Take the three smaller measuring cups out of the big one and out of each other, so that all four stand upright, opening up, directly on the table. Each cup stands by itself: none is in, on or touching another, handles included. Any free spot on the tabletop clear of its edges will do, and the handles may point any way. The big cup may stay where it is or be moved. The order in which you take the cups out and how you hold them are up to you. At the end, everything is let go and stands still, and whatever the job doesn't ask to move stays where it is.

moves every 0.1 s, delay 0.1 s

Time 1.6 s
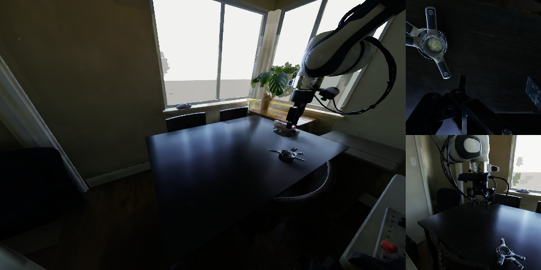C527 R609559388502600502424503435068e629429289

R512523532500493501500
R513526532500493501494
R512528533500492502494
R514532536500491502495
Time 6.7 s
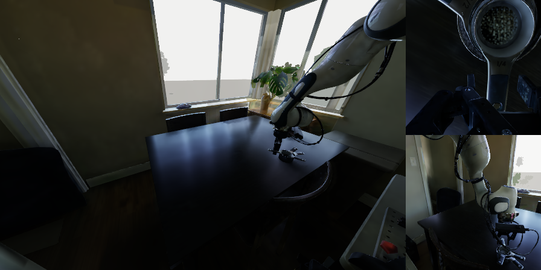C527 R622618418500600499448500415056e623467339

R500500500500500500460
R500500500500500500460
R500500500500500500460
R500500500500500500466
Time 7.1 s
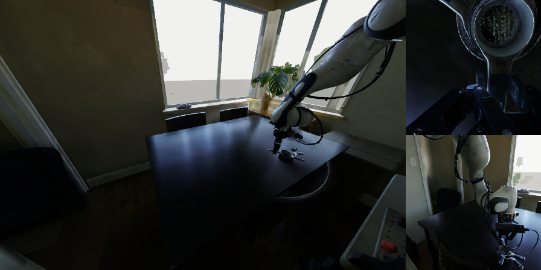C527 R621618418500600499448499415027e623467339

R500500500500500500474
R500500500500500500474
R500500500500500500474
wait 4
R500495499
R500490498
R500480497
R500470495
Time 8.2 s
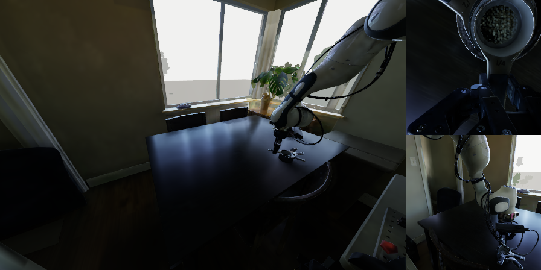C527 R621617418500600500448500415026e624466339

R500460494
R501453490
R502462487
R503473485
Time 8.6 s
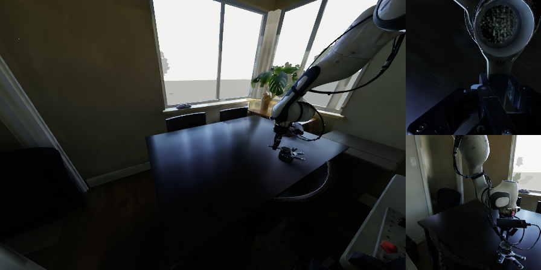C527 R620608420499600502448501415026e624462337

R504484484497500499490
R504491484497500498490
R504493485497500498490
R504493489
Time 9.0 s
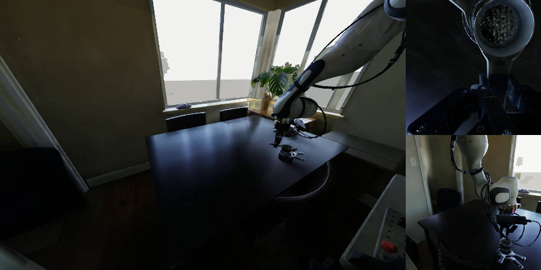C527 R621606418499600501448500414026e624459334

R503493493
R502495497
R501497499
hold
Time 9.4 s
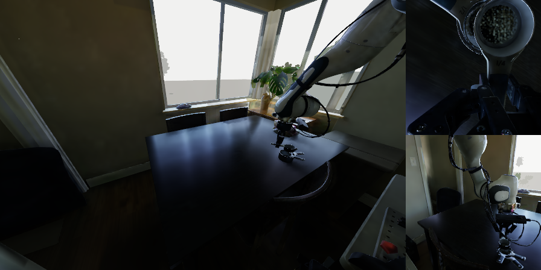C527 R622604416500600499448499414026e624457333

R499502501
R499502501
R500502502
R500502502
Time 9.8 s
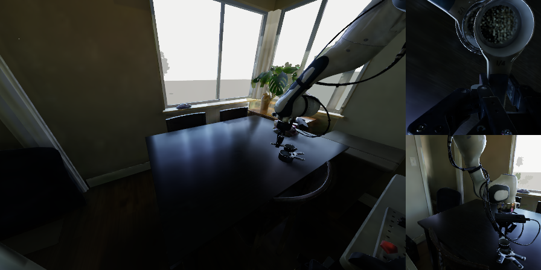C527 R621604416500600499448500415026e624457333

R501502502
R500502502
R500502502
R500502502
R500502502
R500502502
R500502502
R500502502
R500502502
R500501502
R500501503
R500500503
R500500502
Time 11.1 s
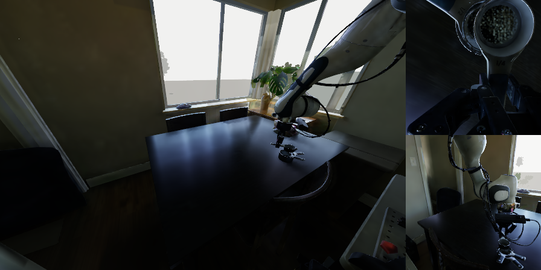C527 R621604416500600499448500415026e624457333

hold
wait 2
R488500494500505501490
R477500488501510502490
R464502481501514503490
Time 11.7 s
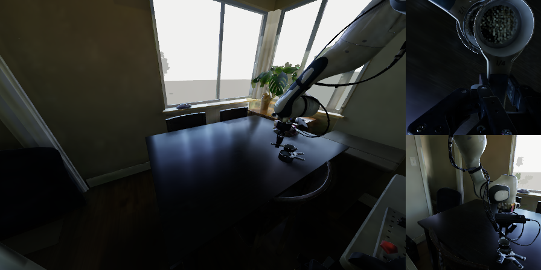C527 R620604416500600499445500416026e623458333

R455504475501517503490
R458503474501516504490
R463510475501517504490
R469516477501518504490
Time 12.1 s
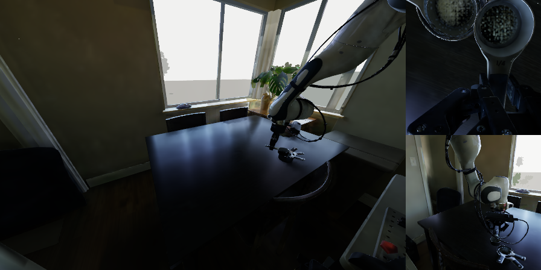C527 R608607411499600500434499425026e618458332

R477517481501516504490
R484522486501512503490
R490523490501509503490
R493523493501508502490
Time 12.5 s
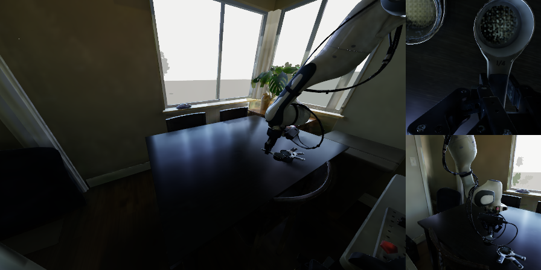C527 R603613407497600500425498434026e615460333

R495518495501506502490
R494515497501505502490
R494512500501504502490
R494510501501503502490
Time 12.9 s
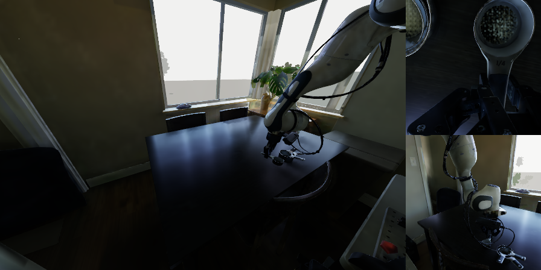C527 R603618406497600500423498436026e615463335

R494510501501503502490
R494508501501503502490
R494508500501503502490
R494507500501502502490
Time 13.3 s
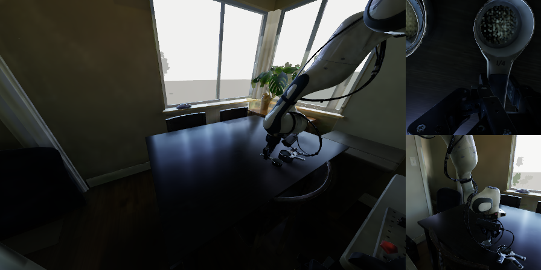C527 R603621406497600501423498436026e614465336

R495506500501502502490
R495505500501502502490
R495503501501502502490
R495502501501502503490
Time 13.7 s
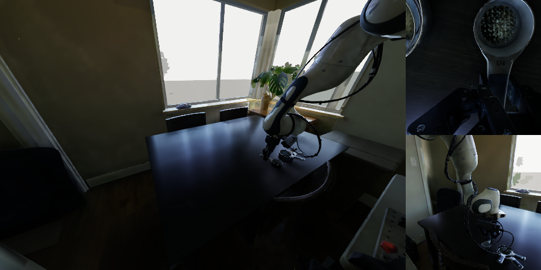C527 R603622406497600501423498436026e614466337

R495501500501502503490
R495501500501502503490
R496501500501502502490
R497502499
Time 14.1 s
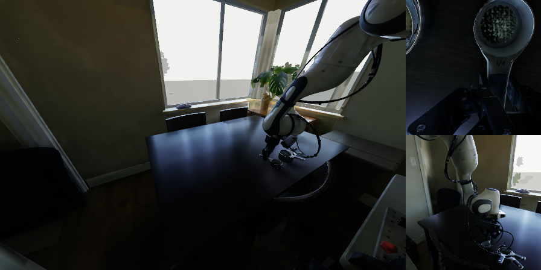C527 R602622406496600501422498438026e614467337

R498502498500500501530
R499502498500500501530
R500502498500499501530
R501501499500499500522
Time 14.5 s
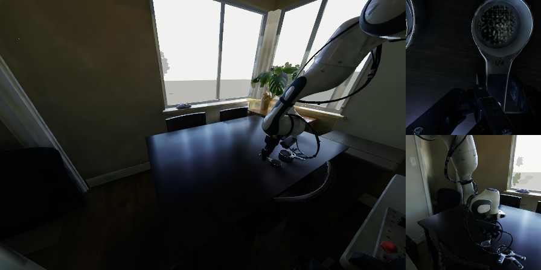C527 R601623406495600502421497438043e614467337

R502499500500499500513
R501498500500500500505
R501497500
R500497500
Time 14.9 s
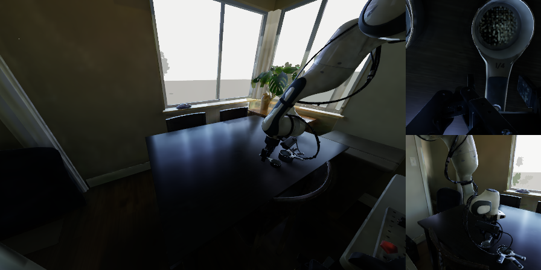C527 R602623406495600502422497438056e614467338

R500497500
R500497500
R500497500
R500497500
R500497500
R500498500
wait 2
R501500498
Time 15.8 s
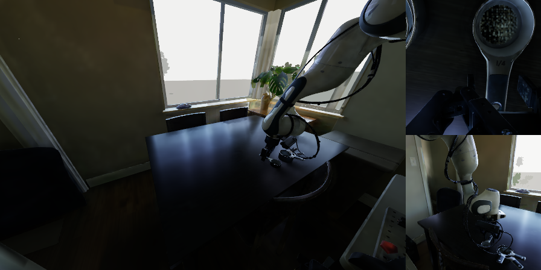C527 R601623406495600502422497438056e615467337

R501500498
R501500498
R501500498
R501500498
R501500498
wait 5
R502484499
R504468498
R516453496499500499500
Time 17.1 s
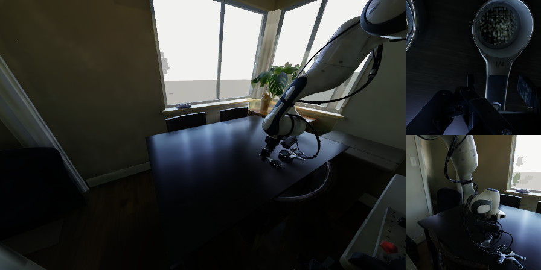C527 R602621406495600502421497438056e615464336

R528443493
R540452489499500497500
R546464486499500497500
R546477484499500497500
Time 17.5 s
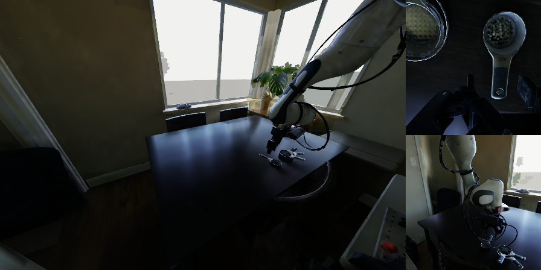C527 R611606405495600502420497440056e619455330

R547489485499499497500
R548495486499499497500
R546497488499499497500
R545499491499499497500
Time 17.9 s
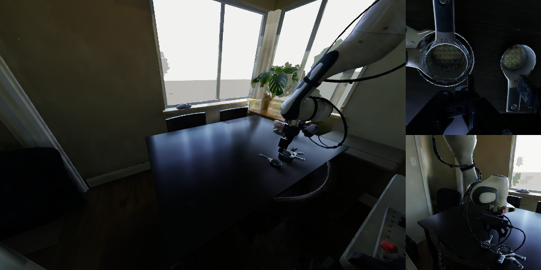C527 R625603401496600500419497442056e624450327

R540499493500498497500
R535499495500498497500
R529500497500498497500
R523500498501498497500
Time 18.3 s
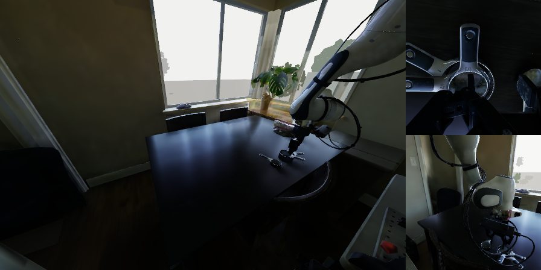C527 R636604398498600499418497442056e628449326

R519500499501498498500
R517500500501498498500
R515500502501498498500
R514500502501498498500
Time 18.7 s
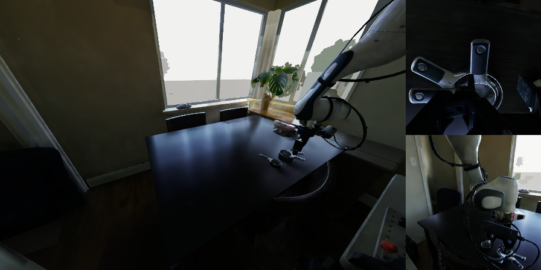C527 R640604397498600499418497443056e630449326

R513500502501497498500
R513500502501497497500
R512500502501498497500
R510500503501498497500
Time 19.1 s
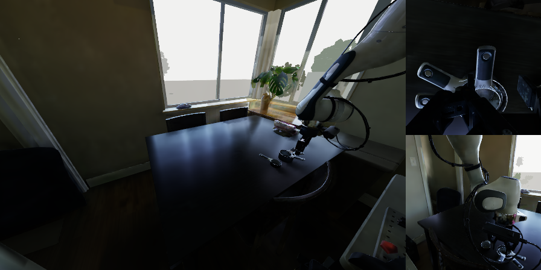C527 R643604396498600498418497443056e631449326

R507500504501498498500
R506500504502498498500
R505500504502498498500
R505500504502498498500
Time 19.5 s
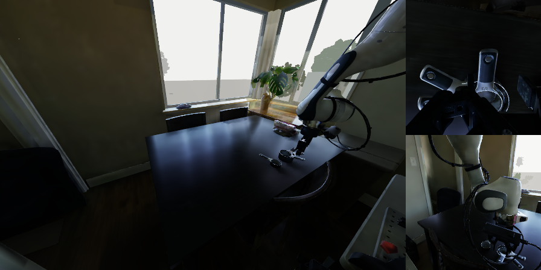C527 R644604396498600498418497443056e632449326

R504499505502497498500
R504499504501498498500
R503500503
R502500502
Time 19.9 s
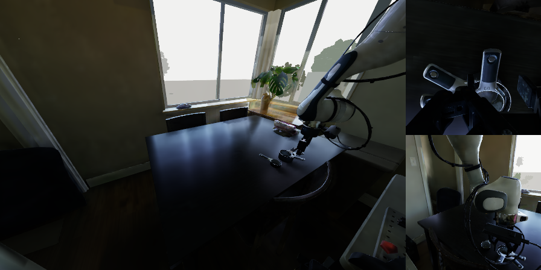C527 R644604396500600499420499441056e632449326

R501500502
hold
hold
hold
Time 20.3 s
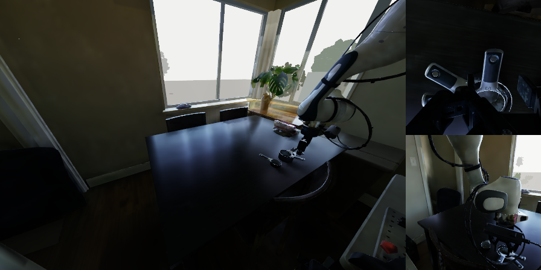C527 R645604397500600499420500440056e632449326

R503512496500503500500
R505523492500505500500
R505531492500504500500
R503536494500504500500
R499532498
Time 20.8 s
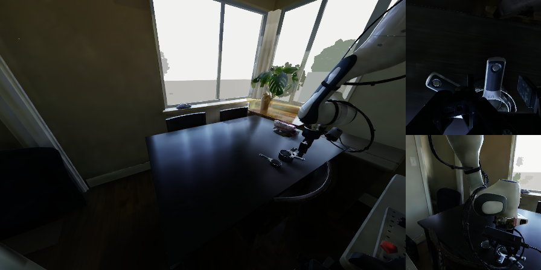C527 R647609394501600499418501443056e632451328

R496525501
R494517504
R495512506
R495509506
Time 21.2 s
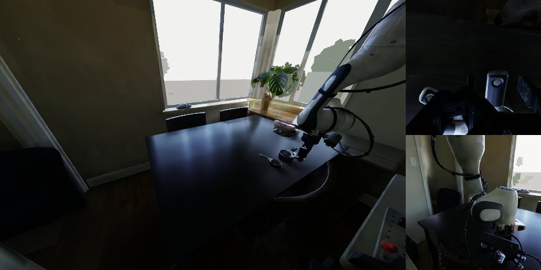C527 R647613393502600499418501443056e633454331

R496508506
R495508505
R495508505
R496508504500501502460
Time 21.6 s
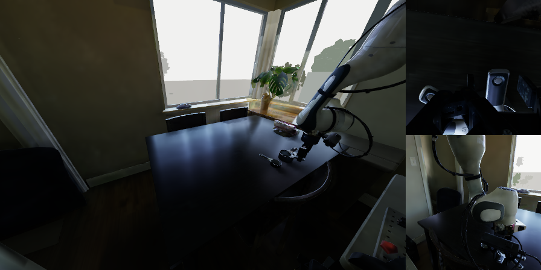C527 R647614394501600499417501444056e633455332

R498506503500500502460
R499503502500500501460
R501501501500499500460
R501499500500498500466
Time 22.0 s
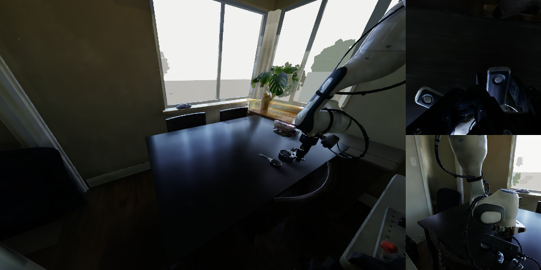C527 R646616395500600499416500445027e633456333

R500498499500498500473
R500498499500499500473
R500498499500499500473
R500498499
